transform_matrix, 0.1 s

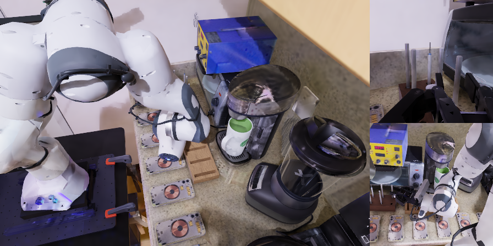R 504 274 110, 40 92 2, 92 -40 2, 31. Camera 324 -455 749, 15 65 -75, 97 -23 0
matrix: -0.022 0.918 0.396 0.504 -0.013 -0.396 0.918 0.274 1.000 0.015 0.021 0.110; gripper: 0.031

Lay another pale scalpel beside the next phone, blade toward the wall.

matrix: -0.005 0.908 0.419 0.513 -0.003 -0.419 0.908 0.278 1.000 0.003 0.005 0.105
